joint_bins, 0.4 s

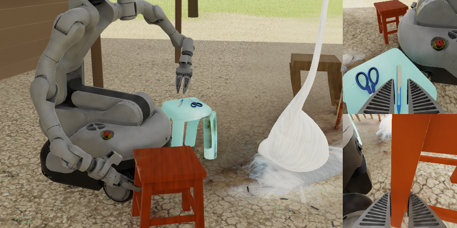R joints -76 -24 15 -64 -2 24 54, 313 -301 161, 55 56 -62, 70 -71 -1, 38. L joints -47 88 158 -58 -59 -58 -70, 279 431 398, 9 -71 -70, -99 -13 1, 28. Camera 971 -1676 1060, -32 88 -34, 94 34 0

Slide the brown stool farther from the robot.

136 127 126 132 127 125 129 0 82 128 171 128 126 129 124 60
